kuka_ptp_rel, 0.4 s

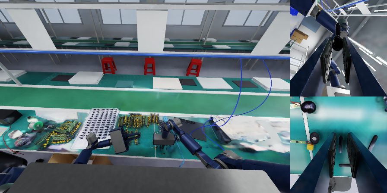R joints -66 96 60 -57 6 81 28, 449 -130 16, 0 0 -100, 1 -100 0, 15. L joints -100 -109 65 -57 -78 99 -13, 427 51 241, 15 -95 26, 62 30 73, 14. Torso joints 645. Base. Camera 111 0 857, 75 2 -66, 3 -100 1

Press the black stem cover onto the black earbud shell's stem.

R: PTP_REL {A1 0.23, A2 0.25, A3 0.39, A4 1.50, A5 0.02, A6 -1.00, A7 -0.23}
R: GRIP(15.1)
L: GRIP(9.0)
